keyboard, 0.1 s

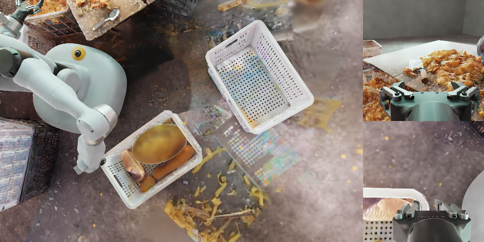R -648 1184 -177, -27 96 -6, -58 -11 81, 32. L -951 999 727, 39 28 88, 92 0 -40, 102. Camera 1438, -14 99 3, 99 14 0

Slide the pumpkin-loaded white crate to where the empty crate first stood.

R> d10 r4 s13 k1 q1 l1 x2
